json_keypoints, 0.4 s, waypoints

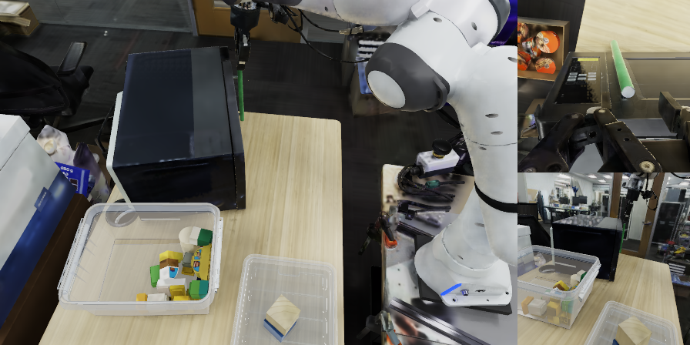R 603 -402 264, 12 5 -99, -32 95 1, 50. Camera 396 413 849, 11 -59 -80, -98 -18 0
{"arm": {"points": [588.0, -407.8, 383.3, 614.2, -434.9, 264.1, 591.8, -368.7, 264.7]}}

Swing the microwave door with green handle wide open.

{"arm": {"points": [591.3, -408.9, 338.4, 617.9, -436.1, 219.4, 595.7, -370.5, 219.6]}}
